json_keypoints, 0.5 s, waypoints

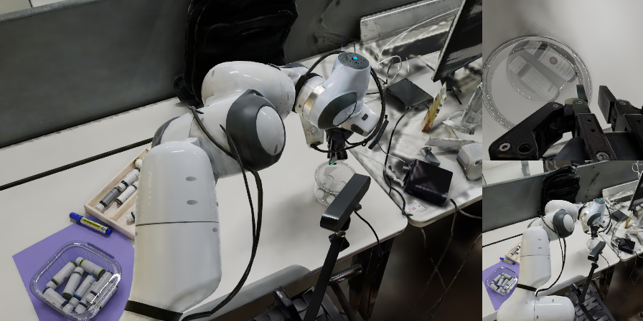R 448 -588 93, 5 -5 -100, 94 -35 6, 16. Camera -171 6 1002, 59 -30 -75, -44 -90 0
{"arm": {"points": [442.5, -582.1, 212.6, 431.4, -581.7, 91.8, 464.9, -594.2, 94.0]}}

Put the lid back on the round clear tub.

{"arm": {"points": [441.7, -579.6, 233.3, 420.5, -575.6, 112.0, 473.0, -595.0, 115.1]}}
